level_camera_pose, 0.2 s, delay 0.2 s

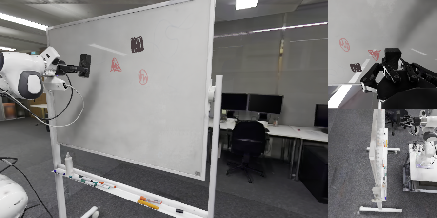R -438 -61 890, 41 2 91, -91 0 41, 44. Camera 705, 0 16 99, 100 -1 0
R390485473541502591409500541044

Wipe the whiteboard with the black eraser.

R399484478541502591409500541005
